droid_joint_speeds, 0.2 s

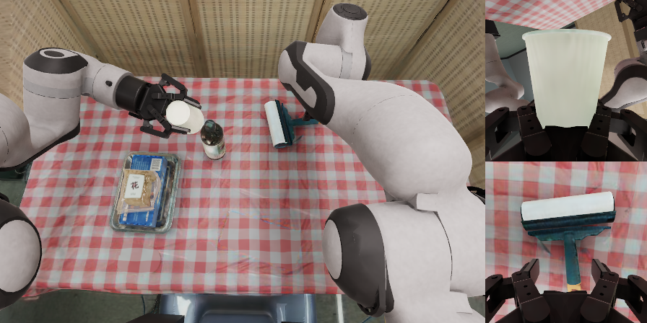R joints 4 42 0 -81 6 119 -141, 708 -191 113, -7 8 -99, 99 11 -6, 65. L joints 10 28 1 -100 -67 70 -71, 543 105 314, -32 -94 -8, 88 -33 34, 50. Camera 235 -27 863, 36 2 -93, 5 -100 0

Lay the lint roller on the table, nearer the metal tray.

[0.05, 0.03, -0.04, -0.12, -0.11, 0.26, -0.01, 0.24, -0.11, 0.10, 0.01, 0.09, -0.12, 0.15, -0.39, 0.42]
